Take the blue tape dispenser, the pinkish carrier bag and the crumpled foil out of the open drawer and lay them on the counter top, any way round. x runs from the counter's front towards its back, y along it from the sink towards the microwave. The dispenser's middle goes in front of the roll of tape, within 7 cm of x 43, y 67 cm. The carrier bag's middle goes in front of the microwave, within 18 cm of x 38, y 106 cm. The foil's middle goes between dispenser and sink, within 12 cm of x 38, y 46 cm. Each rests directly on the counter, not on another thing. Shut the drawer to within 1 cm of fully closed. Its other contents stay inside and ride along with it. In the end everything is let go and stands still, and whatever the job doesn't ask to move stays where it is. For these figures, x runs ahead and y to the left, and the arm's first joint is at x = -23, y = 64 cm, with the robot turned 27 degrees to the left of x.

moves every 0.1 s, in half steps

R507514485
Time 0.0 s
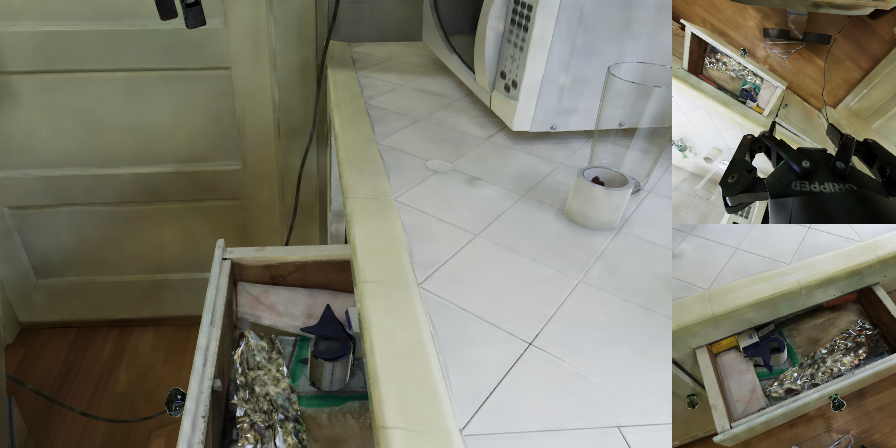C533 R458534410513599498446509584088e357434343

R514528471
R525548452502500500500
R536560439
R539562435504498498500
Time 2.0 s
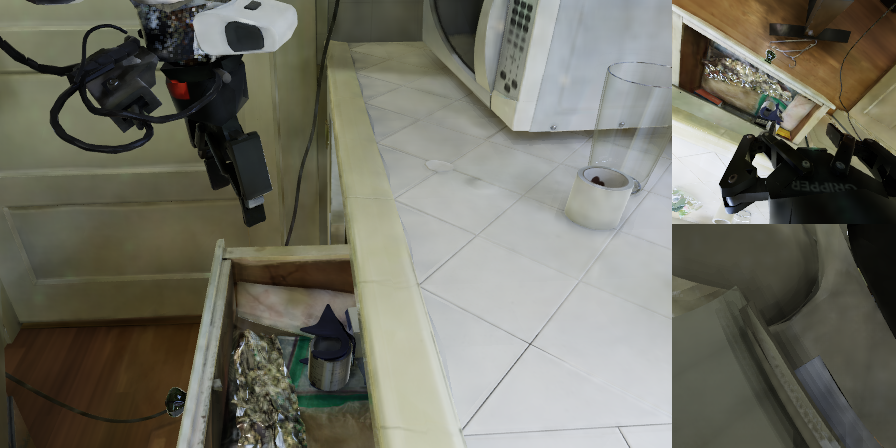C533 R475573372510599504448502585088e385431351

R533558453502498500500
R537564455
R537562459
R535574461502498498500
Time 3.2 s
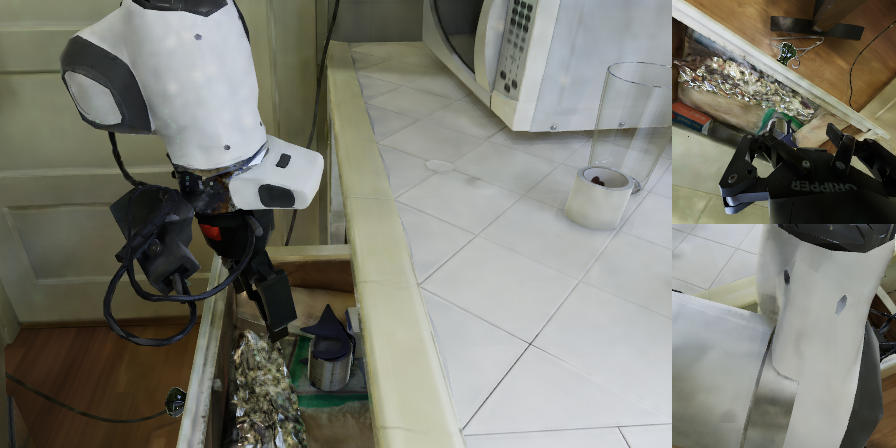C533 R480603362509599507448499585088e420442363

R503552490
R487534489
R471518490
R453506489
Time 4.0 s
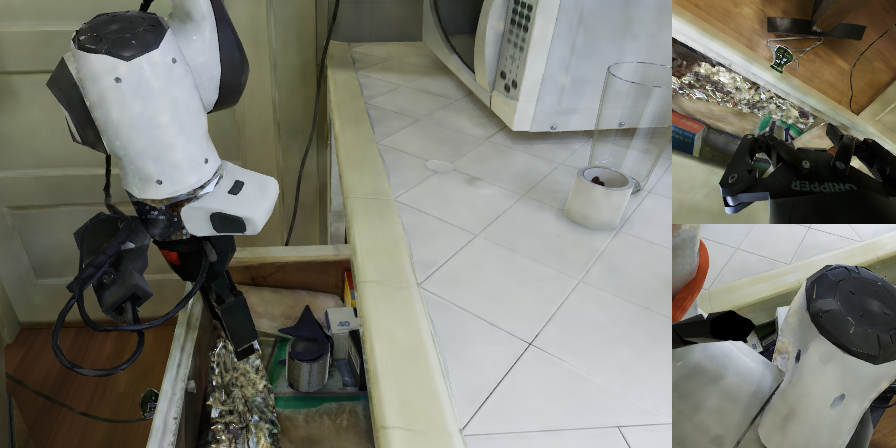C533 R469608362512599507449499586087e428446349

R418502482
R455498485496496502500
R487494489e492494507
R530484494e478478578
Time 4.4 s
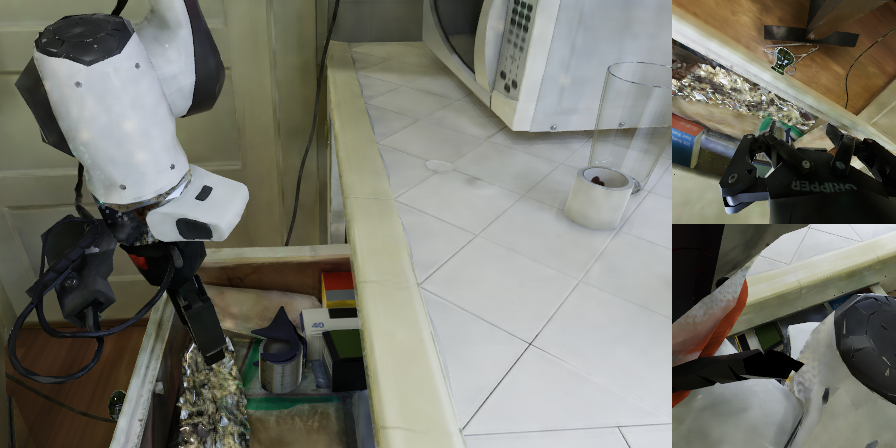C533 R463608361509599507449498586087e427447344

R560476496
R564472499e456466616
R579458508e449466600
R575452514502500494500
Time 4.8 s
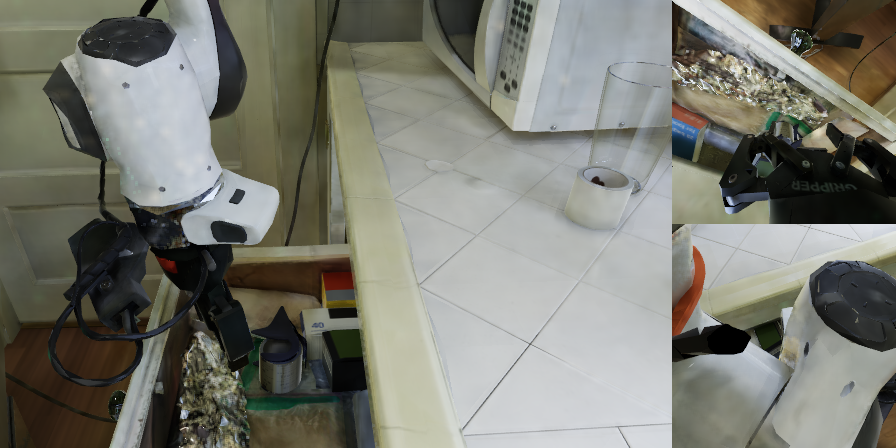C533 R470608360509599506447500585087e426445356

R561458514
R544466505
R536474501
R524480500
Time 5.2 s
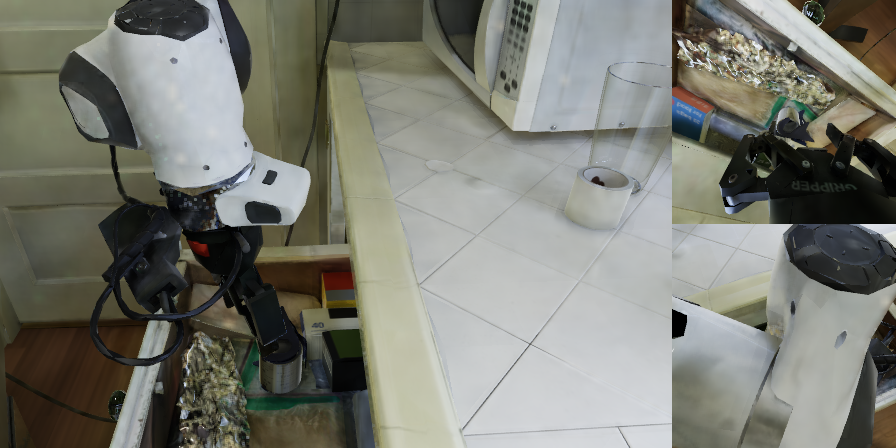C533 R477605361510599506447500585087e423443361

R520482503
R518482505
R520480505
R522480504
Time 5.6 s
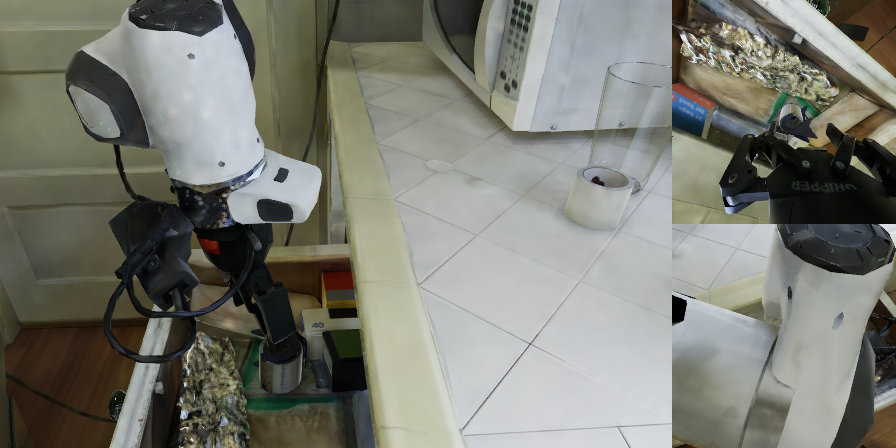C533 R480604361510599506447500585087e423443362

R522480504
R518482505
R512482503
R506484504
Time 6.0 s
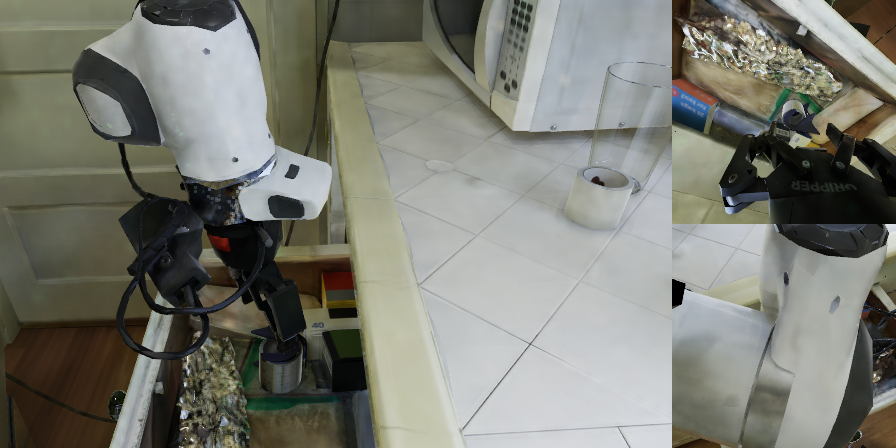C533 R482604361510599506447500585087e423443363

R504486504
R504486504
R504486504
R502486504
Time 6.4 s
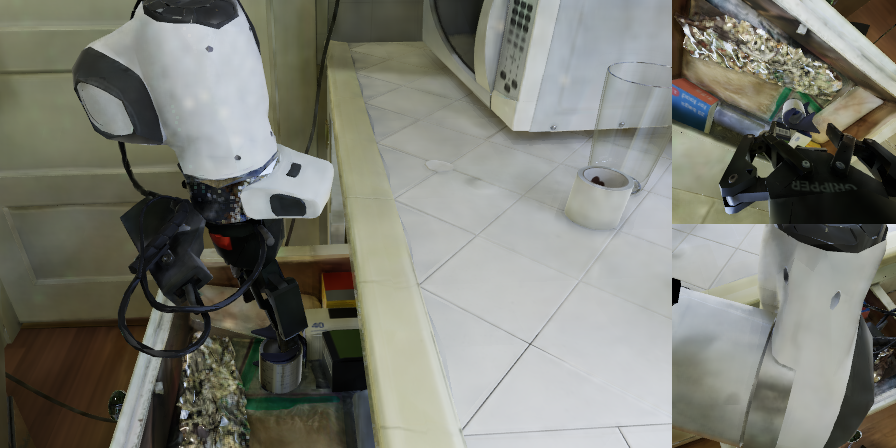C533 R483603361510599506447500585087e422443363

R500488502
R498492500
R496498498
R494500498
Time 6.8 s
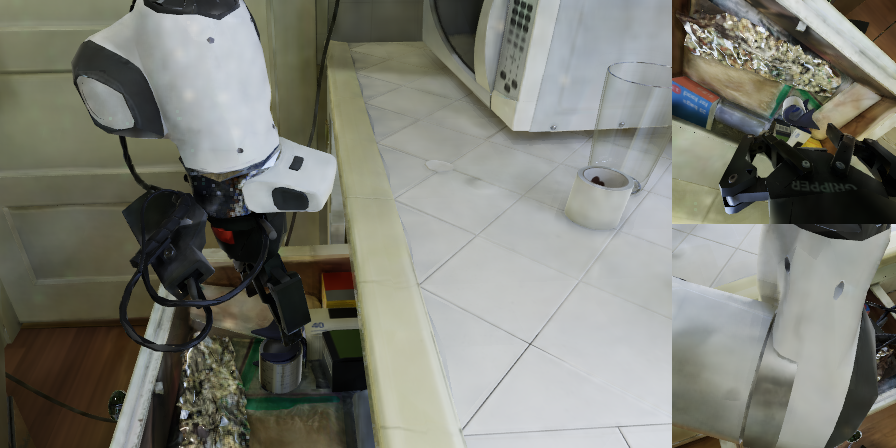C533 R483602361510599507448499585087e421442362

R494502498
R496502498
hold
hold
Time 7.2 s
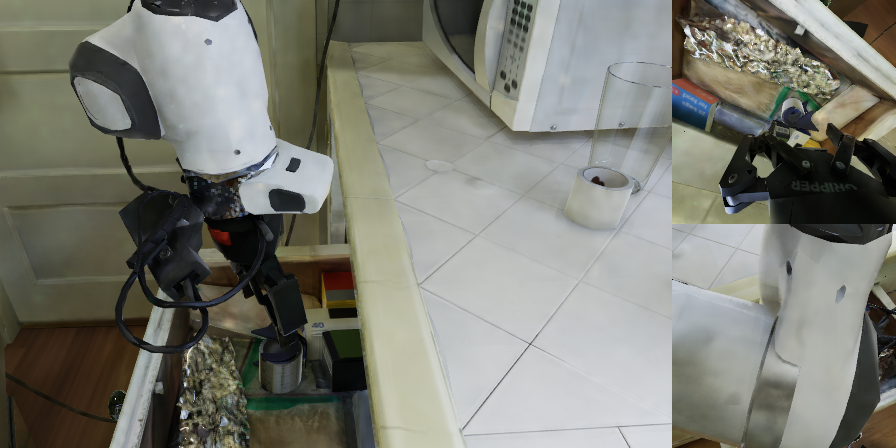C533 R482602361510599507448499585087e421442362

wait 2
R500514500
R500530500498504500500
R500540500
R502550496
R506554494
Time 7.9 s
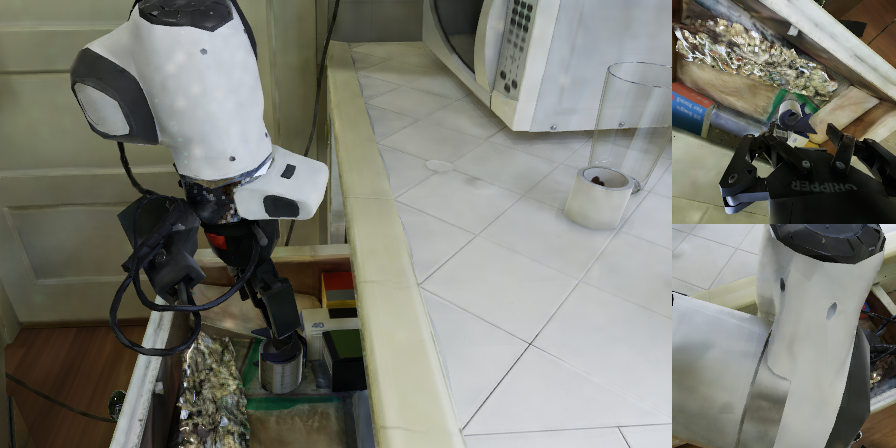C533 R481604362509599507449499586087e423443362

R510556493
R514546493
R516544493
R516540495
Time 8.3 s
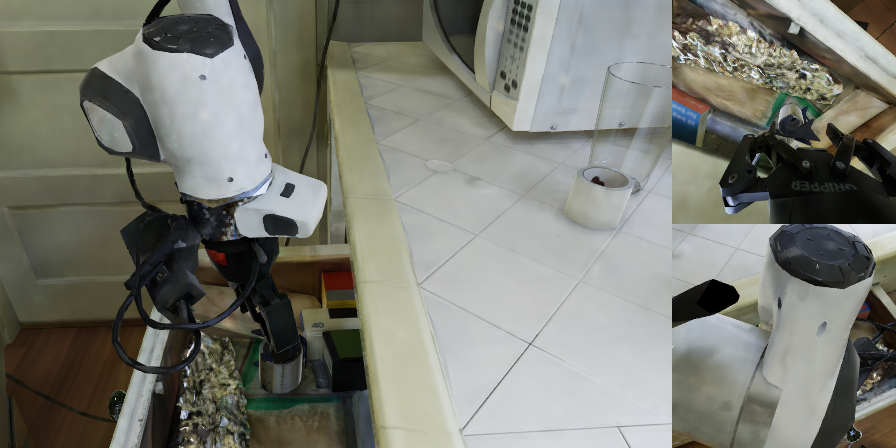C533 R481609362509599506450499586087e428447361

R514538495
R512534495
R512534495
R512536497
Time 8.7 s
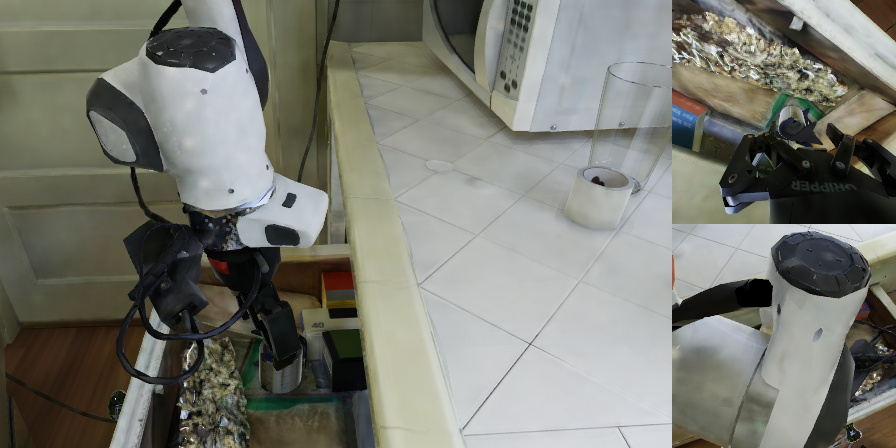C533 R481611362509599506450499586088e431449359

R512536497
R510532497
R510528497e532528478
R510524497
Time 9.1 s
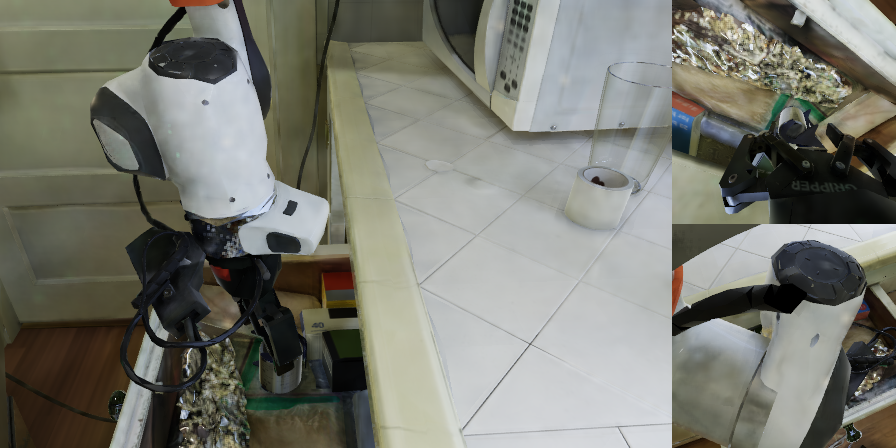C533 R481613362509599506449500586088e433450358

R510520497
R508518497
R506516500
R506516502
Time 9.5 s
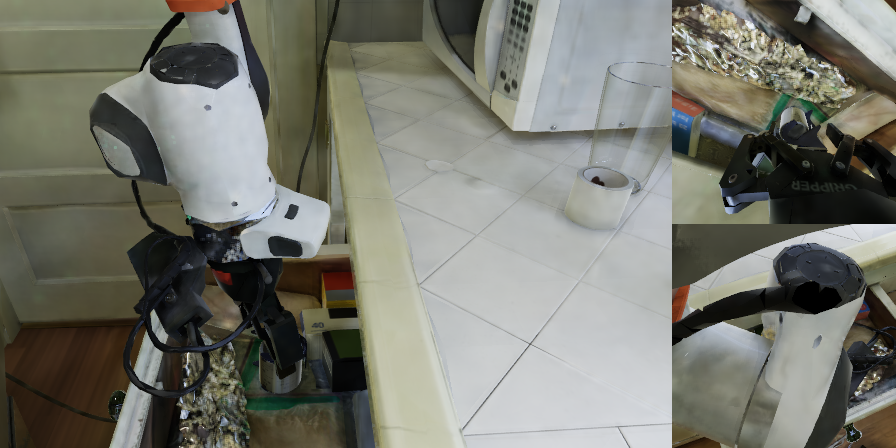C533 R481614361510599506449500586088e434451357

R506512502
R506508500
R504504500
hold
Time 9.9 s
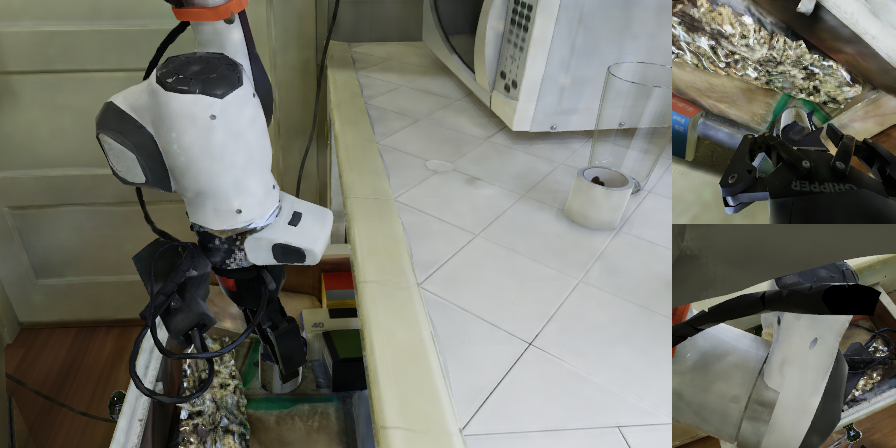C533 R482616361510599506449500586088e436453356

hold
R498496500
R498496500
R498496500
R498496500
R498496500
R498496500
R498496500
R498496500
R498496500
R498496500
R498496500
R498496500
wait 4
